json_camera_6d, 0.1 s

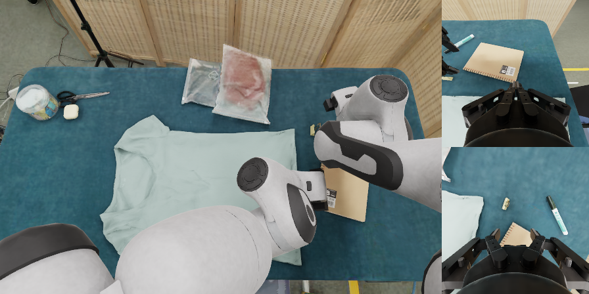R 343 -17 856, 6 30 95, 97 -26 2, 72. L 247 152 770, 58 31 75, -2 93 -37, 1. Camera 853, 0 -36 -93
{"right": {"position": [0.343, -0.017, 0.856], "rotation": [-0.248, -0.920, 0.304, 0.967, -0.256, 0.016], "gripper": 0.072}, "left": {"position": [0.247, 0.152, 0.770], "rotation": [0.814, -0.196, -0.547, -0.022, 0.930, -0.366], "gripper": 0.001}}

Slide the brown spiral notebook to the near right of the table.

{"right": {"position": [0.344, -0.011, 0.870], "rotation": [-0.426, -0.848, 0.316, 0.905, -0.401, 0.143], "gripper": 0.072}, "left": {"position": [0.288, 0.155, 0.789], "rotation": [0.814, -0.197, -0.546, -0.019, 0.931, -0.365], "gripper": 0.000}}
